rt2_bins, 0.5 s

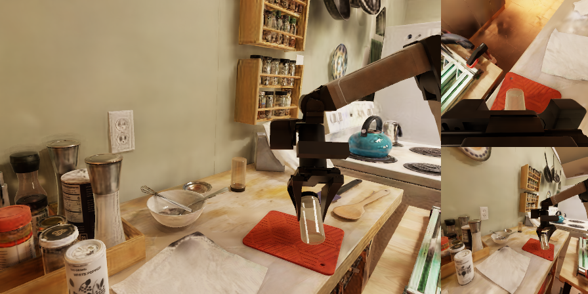R 271 231 58, -34 44 -83, 82 57 -3, 44. Camera 59 759 336, 66 -71 -23, -73 -68 3

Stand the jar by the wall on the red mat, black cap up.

0 128 128 130 68 89 143 255
